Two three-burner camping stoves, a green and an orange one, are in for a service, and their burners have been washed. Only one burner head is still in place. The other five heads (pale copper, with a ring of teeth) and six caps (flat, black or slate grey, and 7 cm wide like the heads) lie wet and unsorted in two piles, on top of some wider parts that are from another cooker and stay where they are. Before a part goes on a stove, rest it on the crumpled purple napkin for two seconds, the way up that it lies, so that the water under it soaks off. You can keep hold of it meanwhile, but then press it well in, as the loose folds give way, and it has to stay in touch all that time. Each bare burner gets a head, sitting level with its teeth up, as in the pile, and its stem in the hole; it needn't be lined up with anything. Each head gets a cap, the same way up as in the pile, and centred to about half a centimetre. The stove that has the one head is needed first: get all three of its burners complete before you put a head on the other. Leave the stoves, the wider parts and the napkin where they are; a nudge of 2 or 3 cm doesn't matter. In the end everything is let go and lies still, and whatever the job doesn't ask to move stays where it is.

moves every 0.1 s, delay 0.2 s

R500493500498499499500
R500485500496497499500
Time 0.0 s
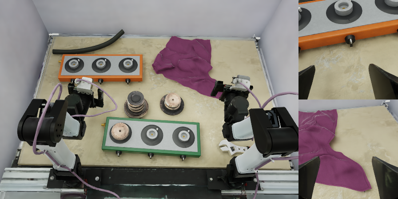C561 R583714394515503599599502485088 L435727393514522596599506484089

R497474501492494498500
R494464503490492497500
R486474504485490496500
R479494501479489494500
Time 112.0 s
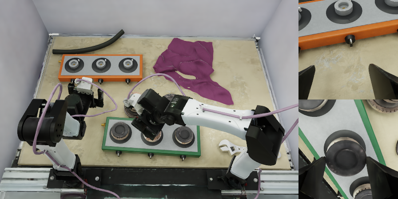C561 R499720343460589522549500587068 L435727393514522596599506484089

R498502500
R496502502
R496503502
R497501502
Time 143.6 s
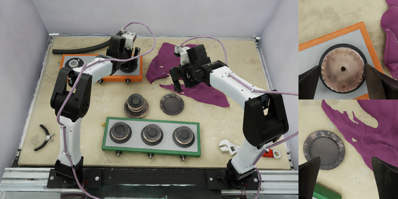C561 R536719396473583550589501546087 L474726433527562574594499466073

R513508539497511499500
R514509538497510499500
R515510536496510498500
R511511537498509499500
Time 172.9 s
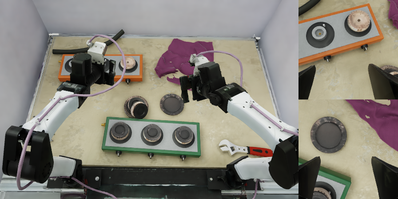C561 R540708377476572565594502533086 L451699399524547585596499473087

R466480504512495507500 L490499505501497501500
R464481504512495507500 L494499504
R468484503510495507500 L495498503
R464489498509494506500 L495498503
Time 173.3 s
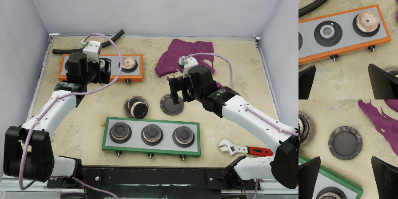C561 R529704377466564569591502542086 L447699400520547586597499477087

R463494495507493505500 L496498503
R472496496505496503500 L495498503
R468498493505494503500 L496498503
R468498493505495503500 L497499503
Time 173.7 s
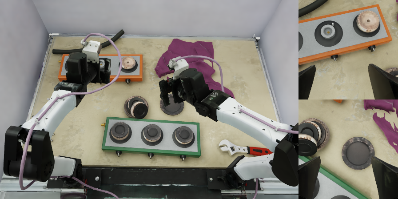C561 R517702375457557570586503551086 L446699400520547586597499478087

R474497496505496503500 L499499502
R469499492505495503500
R467499492505495503500 L500498501
R460500490505494503500 L500498501
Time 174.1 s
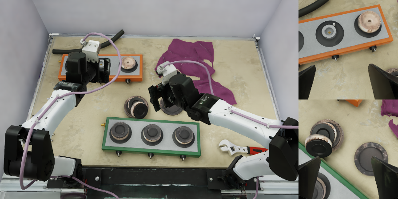C561 R508703372451555568582502558086 L446699401520547586598499478087

R457500488505493503500
R468495494505496504500
R477495497504499503500
R483496499503500503500
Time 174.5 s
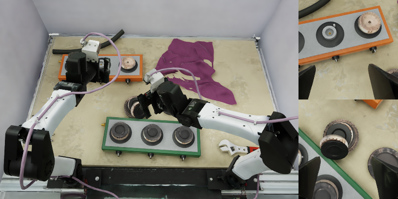C561 R497708367445555564576501565086 L446699401519547586598499478087

R485500497502501501500
R488500498
R492499499501501501500
R495498500
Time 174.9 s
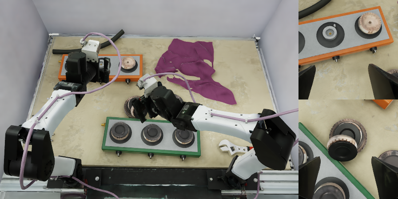C561 R493712365445555562574499567086 L446699401519546586598499479087

R497498500500502502500
R497501499
R499505498499502500500
R500507497
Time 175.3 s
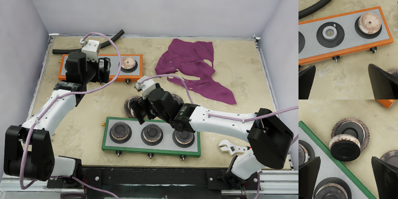C561 R492713364444555562574499567086 L446699401519546586598499479087

R501508497499502499500
R501506498
R500503499
hold
